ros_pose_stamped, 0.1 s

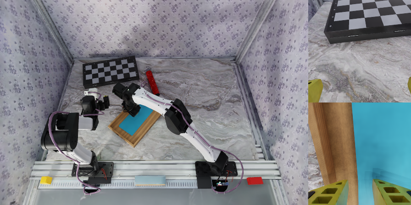R 310 133 27, 10 13 -99, -61 -78 -16, 26. L 380 333 66, 87 16 -46, 16 -99 -4, 93. Camera -173 -7 955, 51 1 -86, 0 -100 -1
right_pose: {position: {x: 0.3102, y: 0.1330, z: 0.0273}, orientation: {x: -0.942, y: 0.326, z: -0.024, w: 0.079}}
right_gripper: {position: 0.0260}
left_pose: {position: {x: 0.3796, y: 0.3327, z: 0.0655}, orientation: {x: -0.853, y: -0.057, z: -0.515, w: 0.057}}
left_gripper: {position: 0.0930}

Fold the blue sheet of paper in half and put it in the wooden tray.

right_pose: {position: {x: 0.3095, y: 0.1319, z: 0.0354}, orientation: {x: -0.943, y: 0.323, z: -0.024, w: 0.079}}
right_gripper: {position: 0.0271}
left_pose: {position: {x: 0.3798, y: 0.3327, z: 0.0658}, orientation: {x: -0.853, y: -0.057, z: -0.515, w: 0.057}}
